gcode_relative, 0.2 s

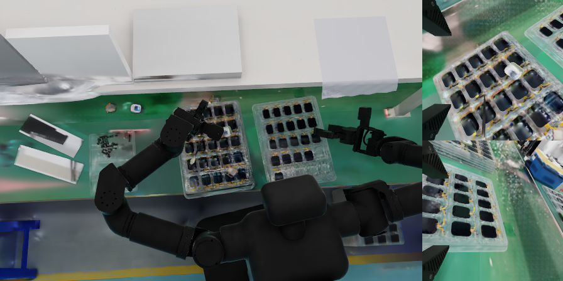R 368 -320 64, 55 55 -63, 13 -80 -59, 108. L 479 171 174, 38 -16 -91, -68 62 -40, 108. Camera 20 222 1492, 27 -6 -96, -22 -98 0

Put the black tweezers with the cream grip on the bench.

T2 G91 G1 X-1.4 Y-38.5 Z-3.6 A5.9 B-7.8 C-18.4 S107.8
